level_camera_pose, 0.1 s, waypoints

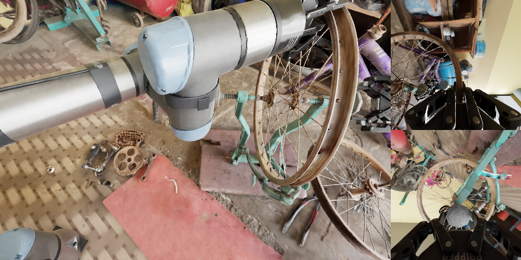R 395 346 322, -100 -1 7, -6 57 -82, 76. L 227 134 335, 87 3 49, 4 -100 0, 17. Camera 751, -1 82 57, 100 1 0
R599586331400499507494557418076 L557534334587503549504400500017

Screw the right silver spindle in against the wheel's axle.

R599586330400500507494558419087 L557534334587503549503400500045
